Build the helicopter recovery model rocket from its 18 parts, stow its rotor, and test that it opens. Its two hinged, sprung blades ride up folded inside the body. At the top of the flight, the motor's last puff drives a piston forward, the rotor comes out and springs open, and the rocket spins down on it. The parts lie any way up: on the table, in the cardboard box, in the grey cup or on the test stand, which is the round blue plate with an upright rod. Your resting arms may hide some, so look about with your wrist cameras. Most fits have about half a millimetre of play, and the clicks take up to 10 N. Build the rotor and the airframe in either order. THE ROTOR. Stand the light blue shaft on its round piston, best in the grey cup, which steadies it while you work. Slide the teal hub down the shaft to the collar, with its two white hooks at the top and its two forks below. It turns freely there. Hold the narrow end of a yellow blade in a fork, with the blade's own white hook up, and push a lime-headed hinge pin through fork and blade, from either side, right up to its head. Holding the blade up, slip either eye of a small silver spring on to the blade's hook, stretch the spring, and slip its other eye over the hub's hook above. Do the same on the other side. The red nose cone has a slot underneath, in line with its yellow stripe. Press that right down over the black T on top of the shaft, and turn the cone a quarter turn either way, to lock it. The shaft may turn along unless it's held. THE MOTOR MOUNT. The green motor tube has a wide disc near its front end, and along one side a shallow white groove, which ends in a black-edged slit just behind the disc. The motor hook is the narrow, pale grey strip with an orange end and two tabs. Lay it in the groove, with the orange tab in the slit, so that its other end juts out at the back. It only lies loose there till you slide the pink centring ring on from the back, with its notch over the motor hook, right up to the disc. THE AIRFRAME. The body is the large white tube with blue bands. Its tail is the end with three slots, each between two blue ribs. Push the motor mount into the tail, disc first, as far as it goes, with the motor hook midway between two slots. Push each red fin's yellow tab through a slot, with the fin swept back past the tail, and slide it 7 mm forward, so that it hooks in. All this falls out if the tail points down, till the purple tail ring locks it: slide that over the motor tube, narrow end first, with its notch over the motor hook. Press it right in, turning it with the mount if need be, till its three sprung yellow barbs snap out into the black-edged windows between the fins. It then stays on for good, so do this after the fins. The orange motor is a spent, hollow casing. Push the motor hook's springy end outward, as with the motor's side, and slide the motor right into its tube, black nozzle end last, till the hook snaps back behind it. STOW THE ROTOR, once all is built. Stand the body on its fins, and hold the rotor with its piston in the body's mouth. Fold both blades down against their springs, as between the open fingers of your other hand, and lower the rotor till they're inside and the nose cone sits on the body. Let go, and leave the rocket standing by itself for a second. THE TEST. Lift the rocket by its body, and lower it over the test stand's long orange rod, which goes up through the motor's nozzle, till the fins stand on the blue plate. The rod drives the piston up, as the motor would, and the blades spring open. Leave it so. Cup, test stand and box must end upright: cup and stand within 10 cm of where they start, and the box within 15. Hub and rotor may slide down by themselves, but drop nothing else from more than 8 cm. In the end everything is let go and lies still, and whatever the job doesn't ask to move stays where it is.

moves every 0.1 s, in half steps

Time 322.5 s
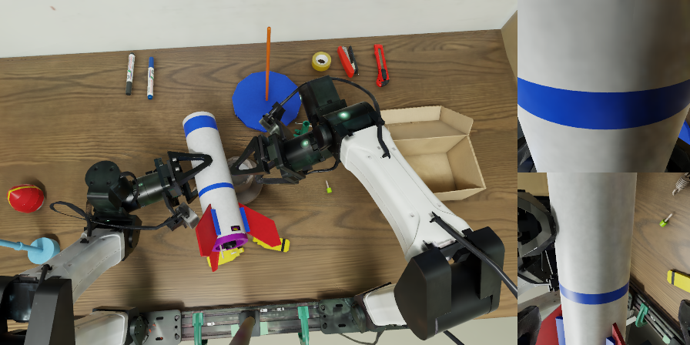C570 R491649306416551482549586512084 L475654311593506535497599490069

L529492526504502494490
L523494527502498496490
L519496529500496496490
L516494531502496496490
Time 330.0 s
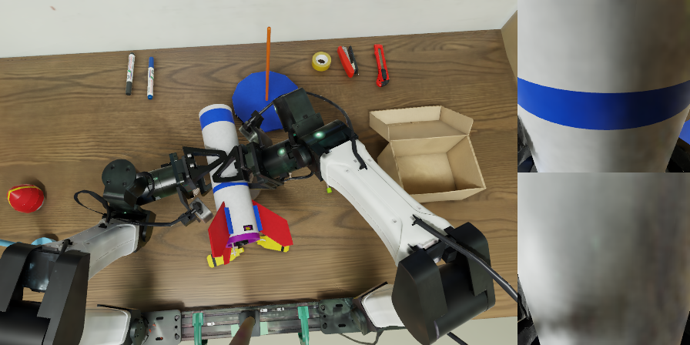C570 R481654305416551483549586513069 L482652313595501531500600498076

L500502500500500500513
R500492498498498506490 L500504498
R500492498498498506490 L500504498
R500492498498498506490 L500504498
R500492498498498506490 L500504498
R500492498498498506490 L500504498
R498492498498498506490 L500504498
R498492496498498506490 L500504498
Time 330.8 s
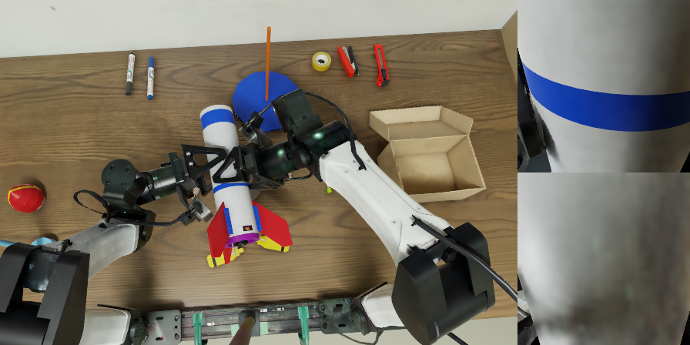C570 R481655305416552483550586513069 L482652313595500531500600499082

R498494498 L500506498
R498496498 L500506498
R498496500 L500506500
L500506500
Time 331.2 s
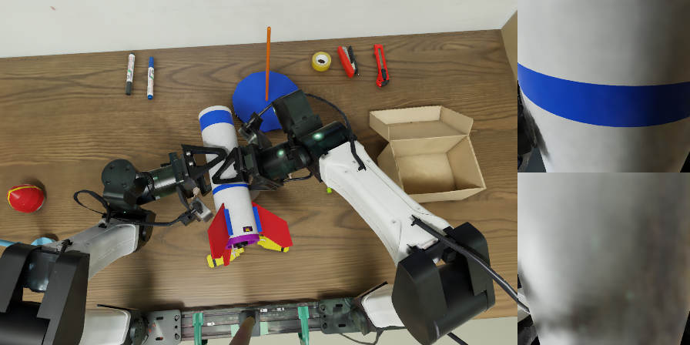C570 R481654304415550482548587512069 L482652313595500531500600499082

L500506498
L500504500
L500504500
L500504500
L500504500
L500504500
L500504500
L500504500
L500504500
L500504498
L500504500
L500504498
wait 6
L482502495500498500500
L468504490500496500500
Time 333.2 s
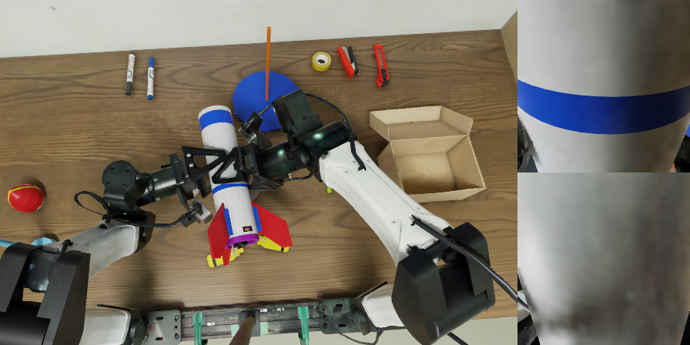C570 R480654304415550482548587512069 L482653313595501532500600498082

L467500488500494500500
L464490490
L466484490506500500500
L470484490506502500500
